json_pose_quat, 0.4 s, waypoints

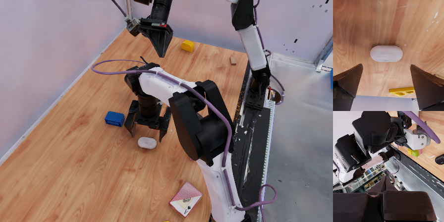R 353 -69 273, -5 81 -59, -14 -59 -79, 0. L 333 99 53, 0 0 -100, -98 -18 0, 90. Camera 128 441 700, 22 -57 -79, -93 -37 0
{"right": {"position": [0.353, -0.069, 0.273], "rotation": [0.449, -0.890, 0.052, 0.056], "gripper": 0.000}, "left": {"position": [0.333, 0.099, 0.053], "rotation": [0.001, -0.769, 0.639, -0.002], "gripper": 0.090}}

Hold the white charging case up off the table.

{"right": {"position": [0.352, -0.069, 0.274], "rotation": [0.449, -0.890, 0.049, 0.054]}, "left": {"position": [0.334, 0.100, 0.018], "rotation": [0.002, -0.770, 0.638, -0.001], "gripper": 0.091}}
